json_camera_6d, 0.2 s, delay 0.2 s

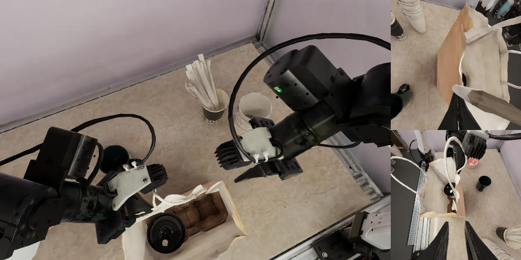R 75 71 439, -64 55 54, -37 -83 41, 29. L -94 152 475, 62 31 72, 37 69 -62, 2. Camera 762, 0 -44 -90
{"right": {"position": [0.075, 0.071, 0.439], "rotation": [-0.673, -0.062, -0.737, -0.370, -0.835, 0.408], "gripper": 0.029}, "left": {"position": [-0.094, 0.152, 0.475], "rotation": [0.690, -0.652, -0.316, 0.370, 0.692, -0.620], "gripper": 0.002}}

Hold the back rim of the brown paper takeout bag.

{"right": {"position": [0.082, 0.076, 0.427], "rotation": [-0.654, -0.055, -0.755, -0.402, -0.820, 0.408], "gripper": 0.028}, "left": {"position": [-0.079, 0.161, 0.460], "rotation": [0.716, -0.619, -0.323, 0.396, 0.741, -0.543], "gripper": 0.000}}
